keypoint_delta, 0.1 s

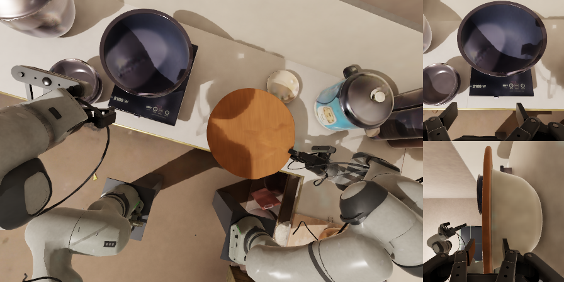R 442 805 2, -91 0 42, 0 100 0, 46. L -250 548 128, 13 89 44, 96 0 -27, 88. Camera 932, 12 99 6, 99 -12 0

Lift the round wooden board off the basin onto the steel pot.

R499500501500538500500457501
